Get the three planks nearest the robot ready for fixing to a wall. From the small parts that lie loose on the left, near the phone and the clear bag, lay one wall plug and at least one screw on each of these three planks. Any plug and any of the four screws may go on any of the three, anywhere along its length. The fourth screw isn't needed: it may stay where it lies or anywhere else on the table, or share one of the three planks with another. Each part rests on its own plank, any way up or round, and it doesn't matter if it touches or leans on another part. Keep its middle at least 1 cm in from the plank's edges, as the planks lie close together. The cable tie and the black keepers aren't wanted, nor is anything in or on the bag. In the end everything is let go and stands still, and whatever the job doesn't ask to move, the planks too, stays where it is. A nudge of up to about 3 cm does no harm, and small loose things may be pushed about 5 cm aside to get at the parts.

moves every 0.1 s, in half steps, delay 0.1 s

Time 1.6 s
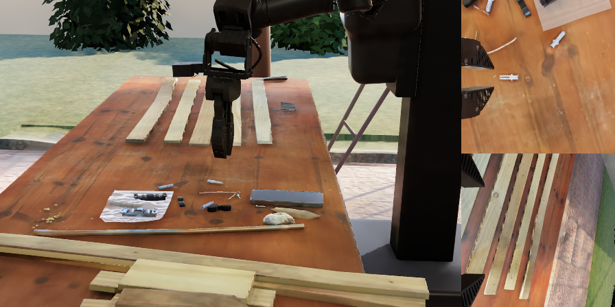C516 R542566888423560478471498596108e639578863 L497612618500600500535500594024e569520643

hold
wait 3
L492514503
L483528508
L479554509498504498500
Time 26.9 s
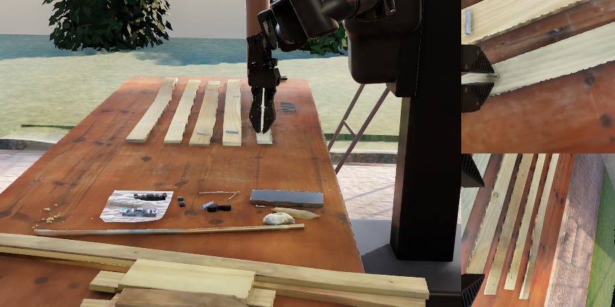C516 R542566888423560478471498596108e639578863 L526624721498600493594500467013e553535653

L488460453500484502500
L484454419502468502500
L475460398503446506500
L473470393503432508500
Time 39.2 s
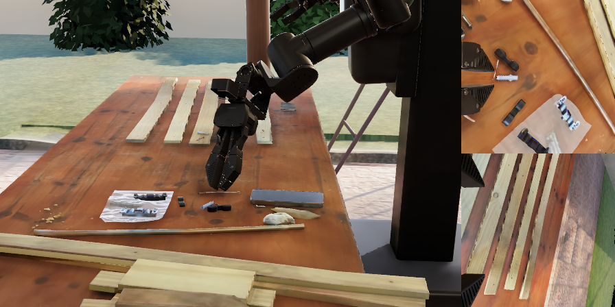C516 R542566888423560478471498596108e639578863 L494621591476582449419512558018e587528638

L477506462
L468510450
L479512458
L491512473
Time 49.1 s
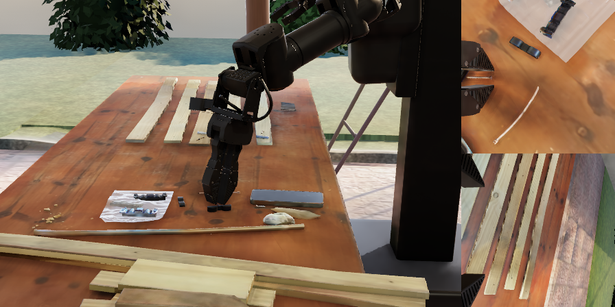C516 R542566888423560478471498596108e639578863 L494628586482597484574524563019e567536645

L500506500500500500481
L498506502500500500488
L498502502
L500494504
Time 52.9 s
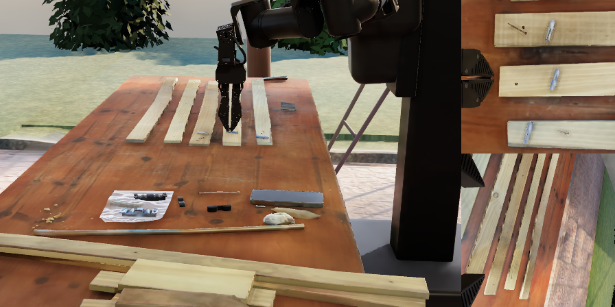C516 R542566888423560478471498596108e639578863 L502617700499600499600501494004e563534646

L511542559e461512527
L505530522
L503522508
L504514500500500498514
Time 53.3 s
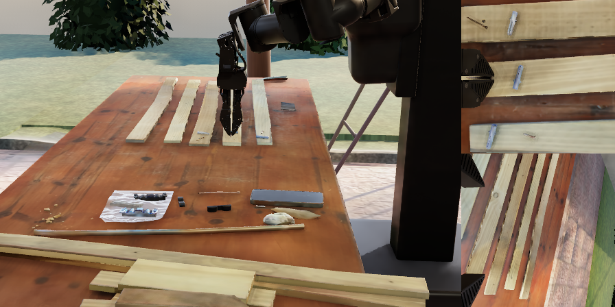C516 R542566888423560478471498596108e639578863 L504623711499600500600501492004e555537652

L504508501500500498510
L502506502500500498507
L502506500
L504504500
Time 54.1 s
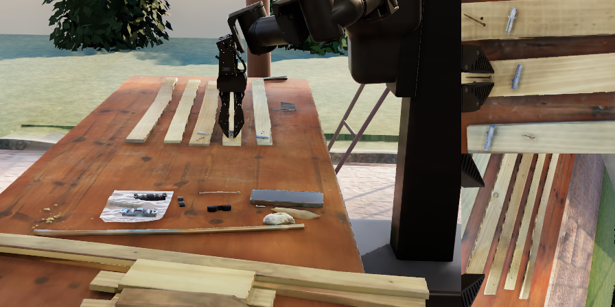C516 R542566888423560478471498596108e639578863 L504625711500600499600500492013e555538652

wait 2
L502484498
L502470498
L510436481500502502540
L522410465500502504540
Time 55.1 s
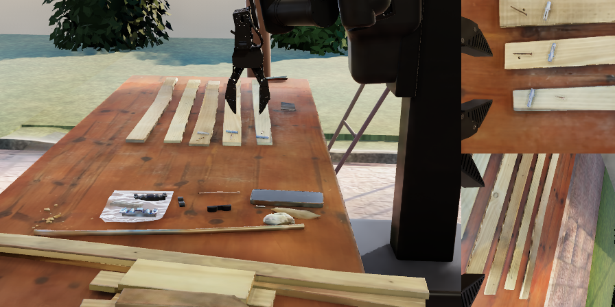C516 R542566888423560478471498596108e639578863 L518603692501600500600499492067e577527640

L543476440
L524484465
L510492487
L501494496
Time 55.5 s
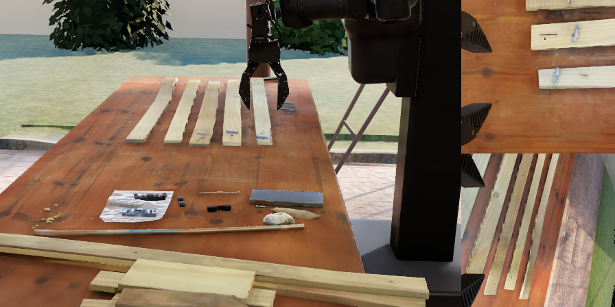C516 R542566888423560478471498596108e639578863 L524600683501600500600499492070e591524637

L498496502
L498496502
L498498502
hold
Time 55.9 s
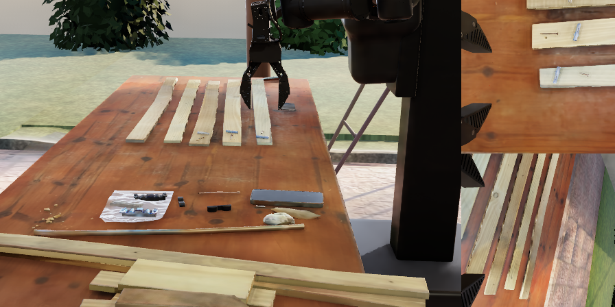C516 R542566888423560478471498596108e639578863 L525600683501600500600499492070e592524637

hold
hold
hold
hold
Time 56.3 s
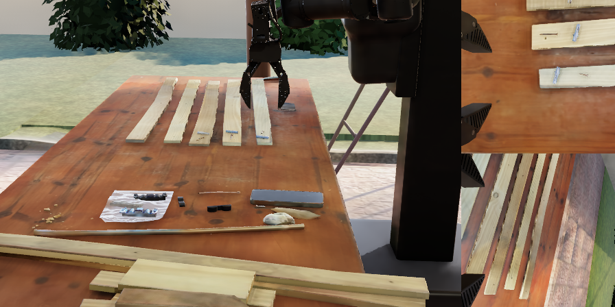C516 R542566888423560478471498596108e639578863 L525600683501600500600499492070e592524637

hold
hold
hold
hold
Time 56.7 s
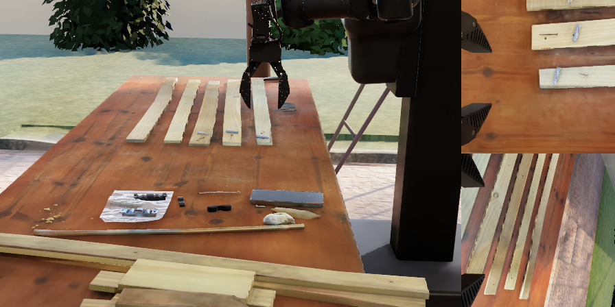C516 R542566888423560478471498596108e639578863 L524600683501600500600499492070e592524637

done
